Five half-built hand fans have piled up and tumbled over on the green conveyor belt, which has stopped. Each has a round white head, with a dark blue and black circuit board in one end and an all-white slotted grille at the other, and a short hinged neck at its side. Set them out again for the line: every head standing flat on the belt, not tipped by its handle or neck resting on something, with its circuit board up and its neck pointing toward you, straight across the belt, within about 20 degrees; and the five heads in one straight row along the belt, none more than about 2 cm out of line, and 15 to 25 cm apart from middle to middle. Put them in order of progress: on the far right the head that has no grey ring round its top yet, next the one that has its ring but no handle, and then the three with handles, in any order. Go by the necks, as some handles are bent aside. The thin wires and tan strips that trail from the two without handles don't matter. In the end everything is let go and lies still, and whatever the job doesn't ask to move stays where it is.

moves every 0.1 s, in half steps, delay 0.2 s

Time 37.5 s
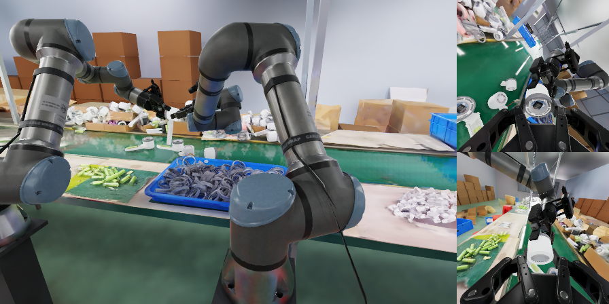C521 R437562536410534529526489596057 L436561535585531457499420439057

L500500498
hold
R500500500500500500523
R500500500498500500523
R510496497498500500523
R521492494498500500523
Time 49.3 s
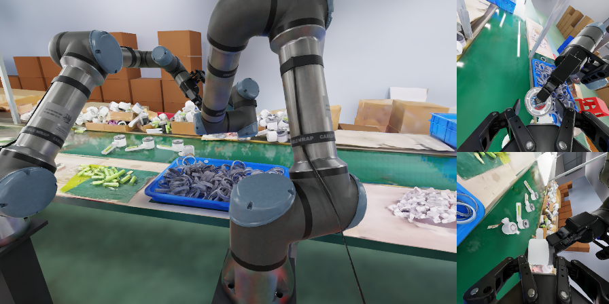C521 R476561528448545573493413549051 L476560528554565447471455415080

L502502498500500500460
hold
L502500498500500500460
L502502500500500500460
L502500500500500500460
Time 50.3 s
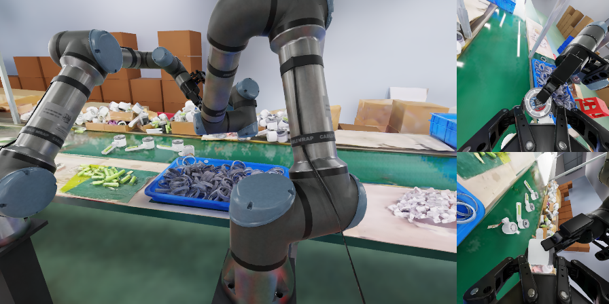C521 R477561528448545573493413549052 L477560528554565447471455415057

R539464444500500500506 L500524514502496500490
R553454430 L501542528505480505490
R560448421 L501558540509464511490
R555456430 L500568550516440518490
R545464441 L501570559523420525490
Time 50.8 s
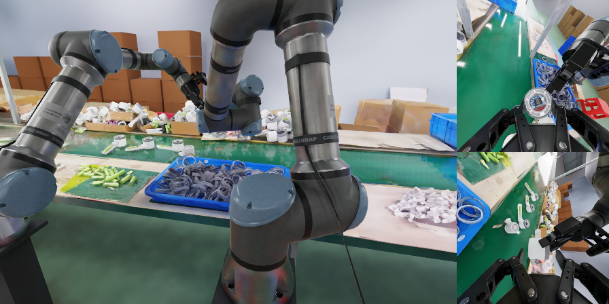C521 R481556521448545572493413549074 L477563530555567450475456414057

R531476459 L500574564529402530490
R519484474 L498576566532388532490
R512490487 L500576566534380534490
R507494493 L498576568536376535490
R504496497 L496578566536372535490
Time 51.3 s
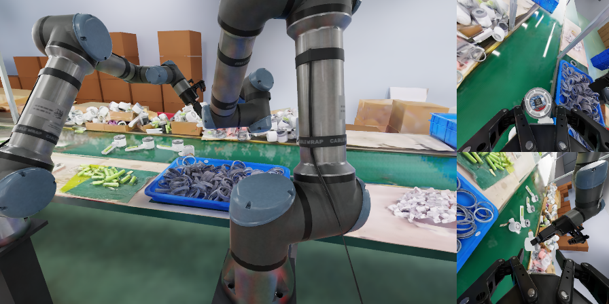C521 R486552514448545572493413549074 L478575540558580486523468408057

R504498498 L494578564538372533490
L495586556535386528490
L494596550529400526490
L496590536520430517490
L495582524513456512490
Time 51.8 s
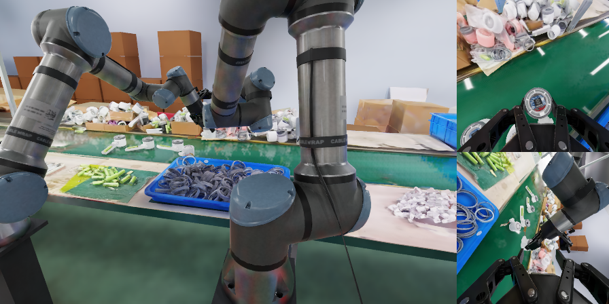C521 R487552513448545573493413549074 L477589550533587536581494441057

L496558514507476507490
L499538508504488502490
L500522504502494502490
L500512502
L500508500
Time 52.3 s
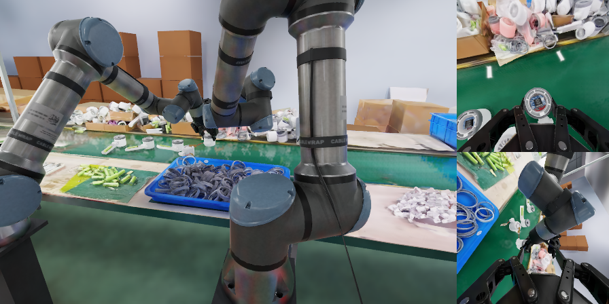C521 R487552513448545573493413549074 L477597552524587544588499453057

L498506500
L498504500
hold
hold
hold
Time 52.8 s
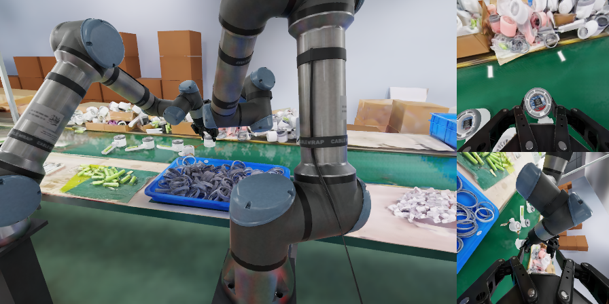C521 R487552513448545573493413549074 L477598552523587544589500454057

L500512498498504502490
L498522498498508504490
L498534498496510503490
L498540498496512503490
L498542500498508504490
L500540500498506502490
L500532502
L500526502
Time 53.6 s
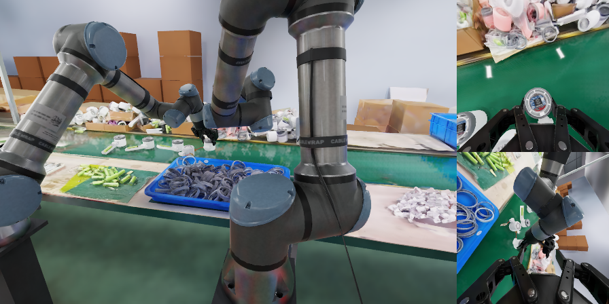C521 R487552513448545573493413549074 L477604552523588541586501449057

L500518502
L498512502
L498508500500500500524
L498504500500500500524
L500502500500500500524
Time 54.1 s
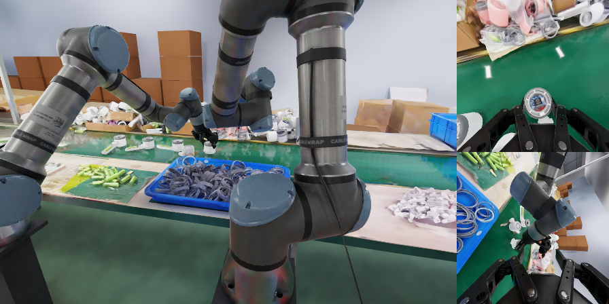C521 R487552513448545573493413549074 L477607552524588541586501449057

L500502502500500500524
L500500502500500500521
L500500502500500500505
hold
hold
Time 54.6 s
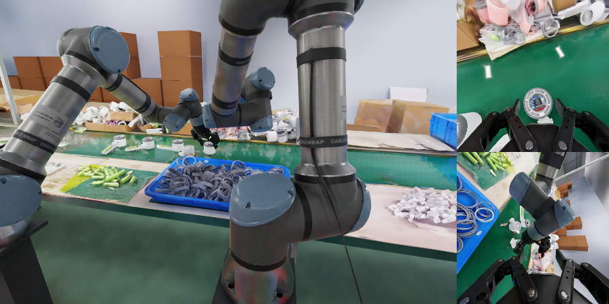C521 R487552513448545573493413549074 L477607552524588541586501449080

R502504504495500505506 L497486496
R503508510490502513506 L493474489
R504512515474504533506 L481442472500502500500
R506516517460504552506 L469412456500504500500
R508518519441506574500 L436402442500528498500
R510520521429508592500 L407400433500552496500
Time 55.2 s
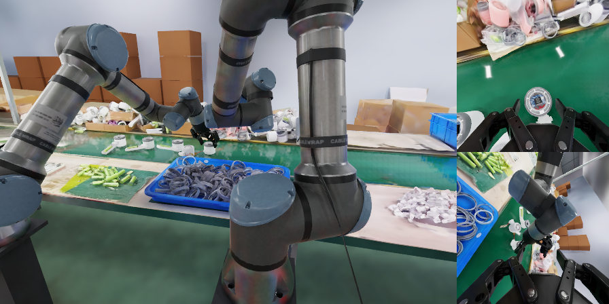C521 R487553514445545570501416554080 L475603550524588541586501449080

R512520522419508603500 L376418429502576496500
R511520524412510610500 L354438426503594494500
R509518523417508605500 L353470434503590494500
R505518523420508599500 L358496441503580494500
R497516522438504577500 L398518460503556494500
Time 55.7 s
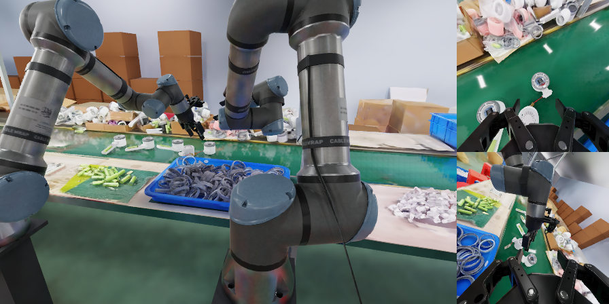C521 R488555518426537557538453580080 L459591540537588531564500423080

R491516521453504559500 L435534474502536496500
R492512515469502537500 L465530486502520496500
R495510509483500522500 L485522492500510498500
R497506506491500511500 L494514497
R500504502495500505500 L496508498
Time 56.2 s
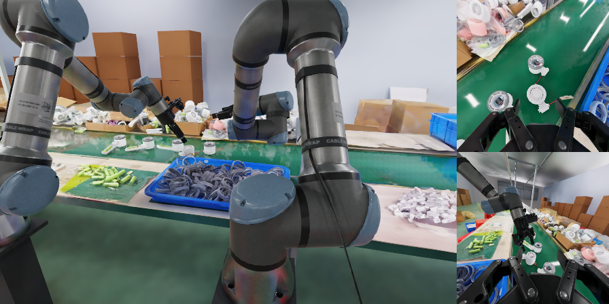C521 R487557521417524550550492586080 L446595536545586522544500410080

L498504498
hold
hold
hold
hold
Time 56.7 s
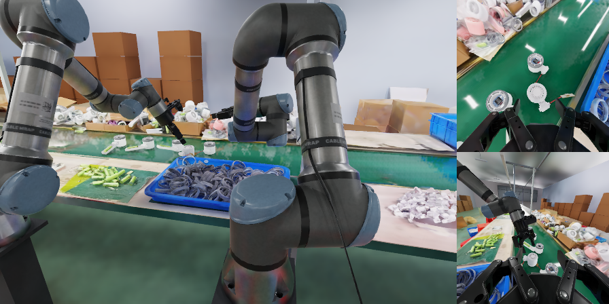C521 R487558521416523550550495586080 L446595536546586521543499410080

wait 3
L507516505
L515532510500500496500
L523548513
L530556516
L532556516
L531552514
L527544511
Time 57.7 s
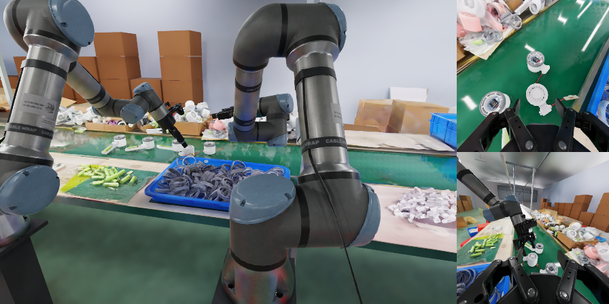C521 R487558521416523550550494586080 L448601537547586521543498410080

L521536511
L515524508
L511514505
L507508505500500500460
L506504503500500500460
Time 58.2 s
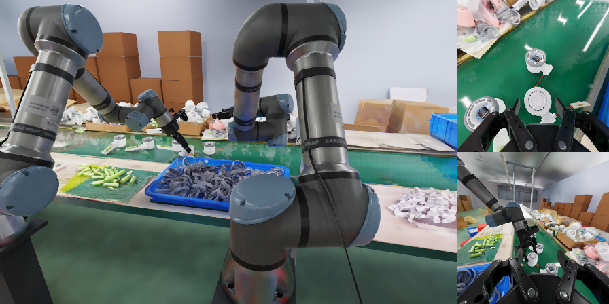C521 R487558521416523550550495586080 L452607538547586521543498410080

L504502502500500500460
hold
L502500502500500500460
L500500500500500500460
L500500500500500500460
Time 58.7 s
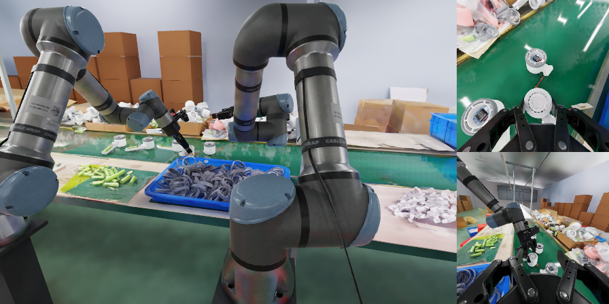C521 R487558521416523550550494586080 L452608539547586521543498410057

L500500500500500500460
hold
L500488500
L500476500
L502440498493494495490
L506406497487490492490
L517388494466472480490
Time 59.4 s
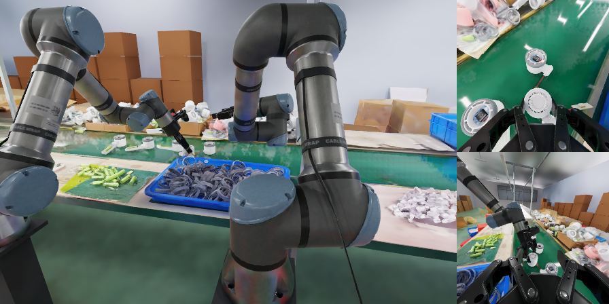C521 R487558521416523550550495586080 L452607539547586520543498410057

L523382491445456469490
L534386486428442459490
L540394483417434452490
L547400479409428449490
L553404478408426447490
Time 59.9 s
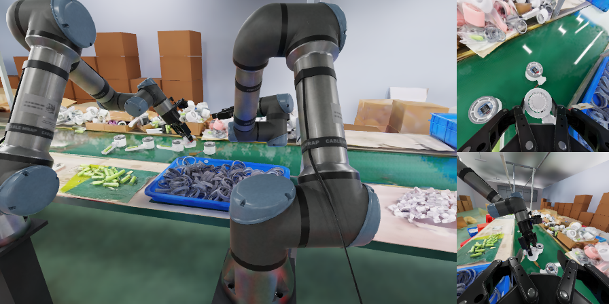C521 R487558521416523550550495586080 L456591537556582510558470424057

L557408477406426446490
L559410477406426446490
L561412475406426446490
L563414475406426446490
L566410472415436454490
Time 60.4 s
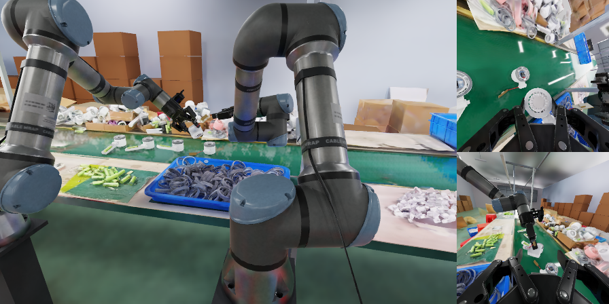C521 R487558521416523550550494586080 L465578533576565499563427475057

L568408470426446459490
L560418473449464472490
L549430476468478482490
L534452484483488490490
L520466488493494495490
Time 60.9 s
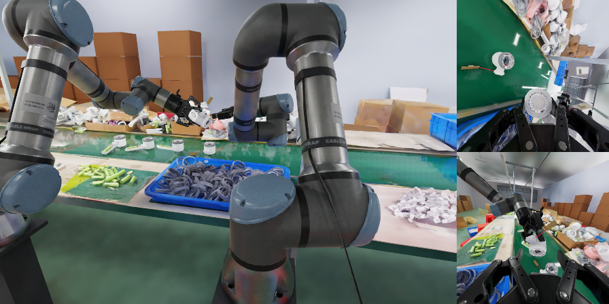C521 R487558521416523550550494586080 L474565530588548502546414522057

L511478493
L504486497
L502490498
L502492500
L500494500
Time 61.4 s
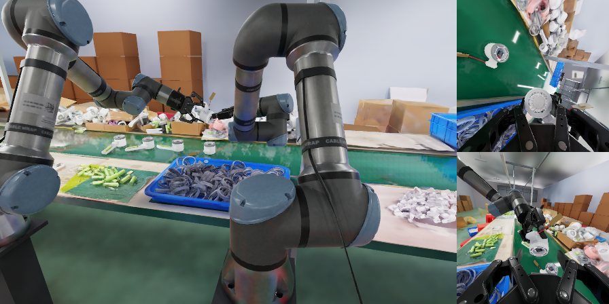C521 R487558521416523550550494586080 L477562528589546502544414527057

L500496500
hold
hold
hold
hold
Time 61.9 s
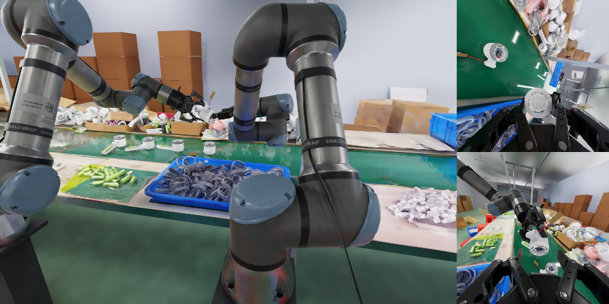C521 R487558521416523550550494586080 L477561528589546502544414526057

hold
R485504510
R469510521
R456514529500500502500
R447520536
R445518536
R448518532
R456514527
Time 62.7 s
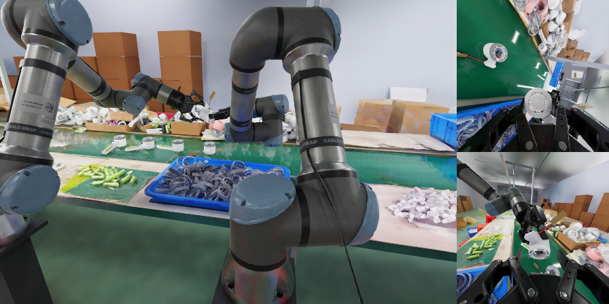C521 R481560525416523550550495587080 L477561528589546502544414526057

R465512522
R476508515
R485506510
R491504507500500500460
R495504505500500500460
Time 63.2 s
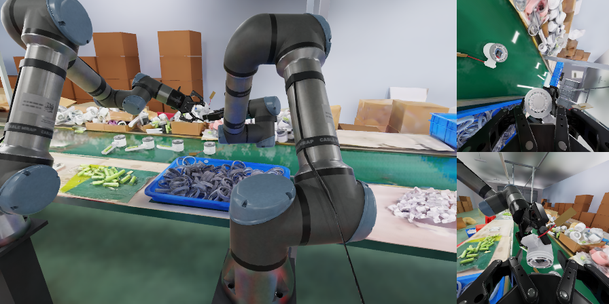C521 R476561528416523550550495587080 L477561528589546502544414526057

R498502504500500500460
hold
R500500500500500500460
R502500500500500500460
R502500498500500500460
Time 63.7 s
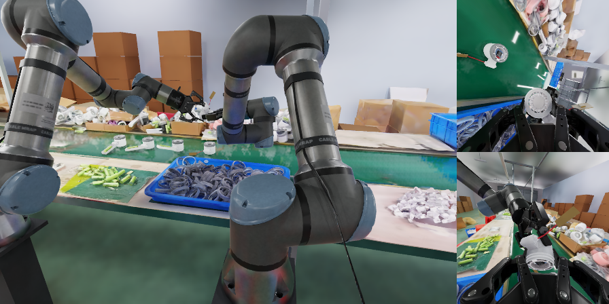C521 R475561529416523549550495587057 L477561529589546503544414526057

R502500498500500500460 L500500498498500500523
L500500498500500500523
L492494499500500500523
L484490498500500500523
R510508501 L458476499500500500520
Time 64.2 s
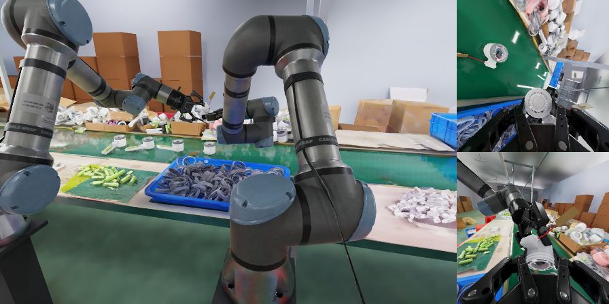C521 R475561529416523549550495587057 L477561528589546502544414527067

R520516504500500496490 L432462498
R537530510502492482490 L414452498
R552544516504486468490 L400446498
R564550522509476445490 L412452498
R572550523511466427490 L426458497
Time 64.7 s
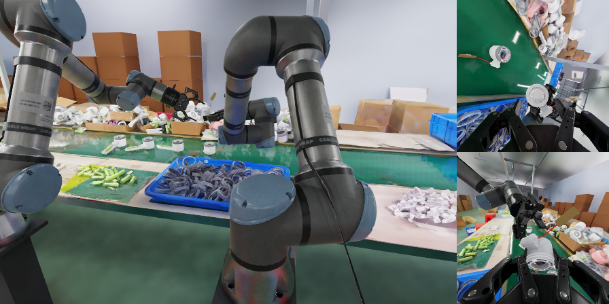C521 R478564530416526548548493587057 L468557528589546502544414527080

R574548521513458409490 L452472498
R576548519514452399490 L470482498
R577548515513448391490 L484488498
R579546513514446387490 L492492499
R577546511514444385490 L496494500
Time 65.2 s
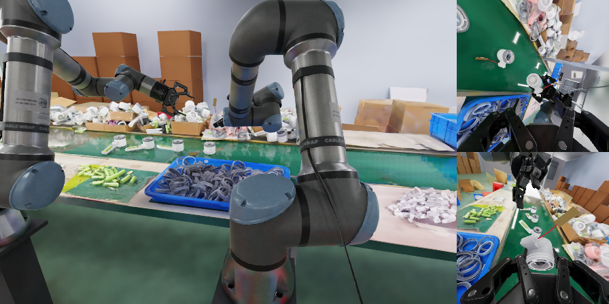C521 R489573534427558537524471593057 L460552528589546502544414527080

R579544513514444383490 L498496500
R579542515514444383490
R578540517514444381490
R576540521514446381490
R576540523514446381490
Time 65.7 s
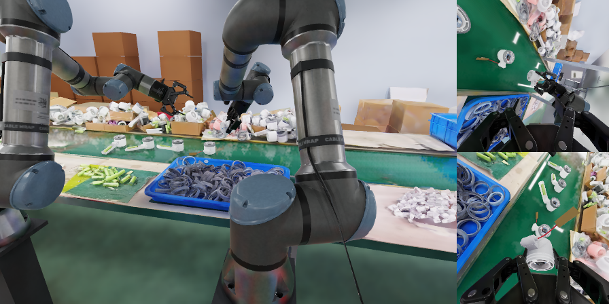C521 R502582537470592526472465589056 L459552528589546502544414527080

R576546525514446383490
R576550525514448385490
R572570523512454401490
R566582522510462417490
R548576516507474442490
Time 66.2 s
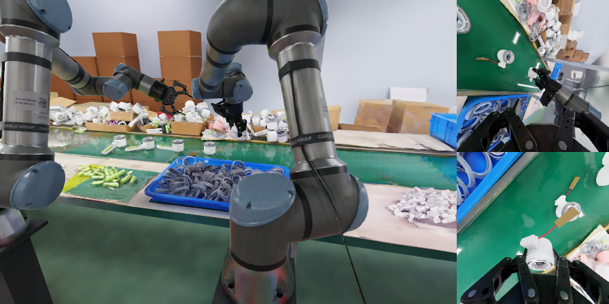C521 R512589540515594531436485576056 L459552528589546502544414527080

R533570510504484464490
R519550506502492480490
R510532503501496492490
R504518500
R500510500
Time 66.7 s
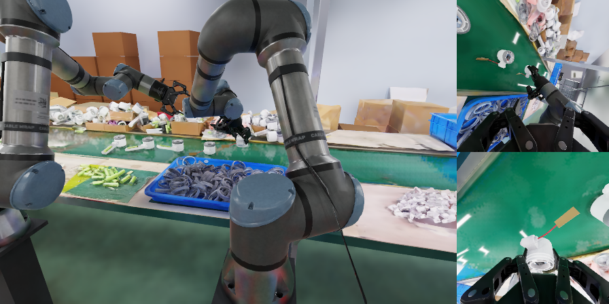C521 R519599543534587537427500568056 L459552528589546503544414526080

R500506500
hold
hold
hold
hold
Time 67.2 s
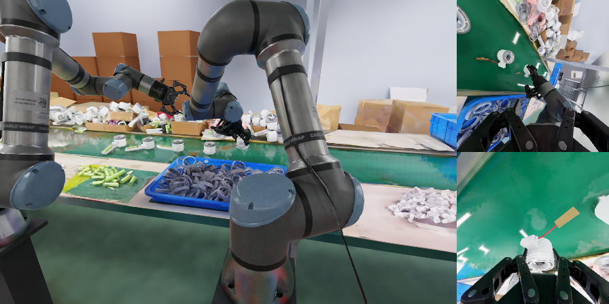C521 R518600543534587537426500568056 L459552528589546502544414527080

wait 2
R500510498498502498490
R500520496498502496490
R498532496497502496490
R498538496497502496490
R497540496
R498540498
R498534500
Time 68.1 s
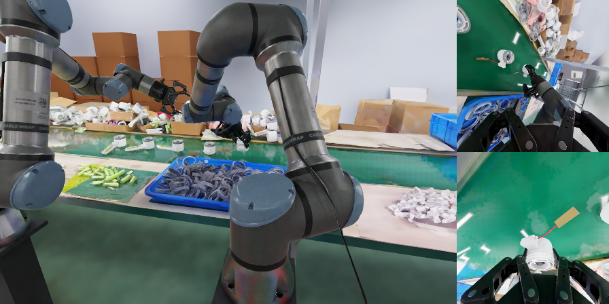C521 R519604542535587535427502568056 L459552528589546502544414527080

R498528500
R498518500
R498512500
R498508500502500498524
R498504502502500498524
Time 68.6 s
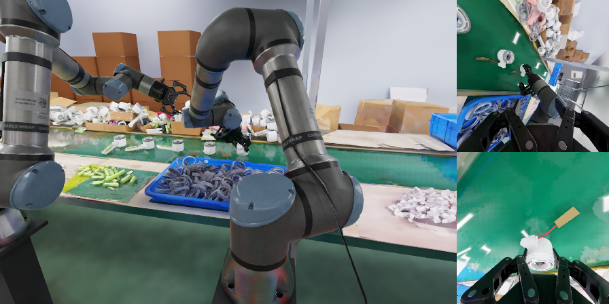C521 R519609542536587535427503569056 L459552528589546502544414527080

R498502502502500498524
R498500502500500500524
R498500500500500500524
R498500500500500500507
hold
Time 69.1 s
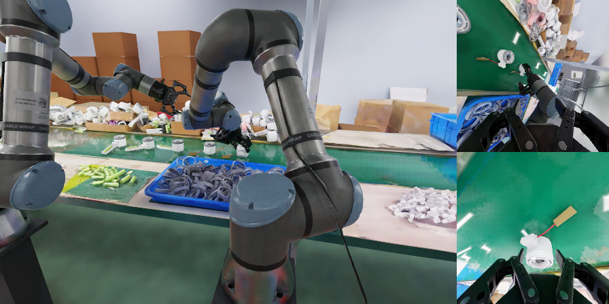C521 R519609542536586535427503569080 L459552528589546502544414527080

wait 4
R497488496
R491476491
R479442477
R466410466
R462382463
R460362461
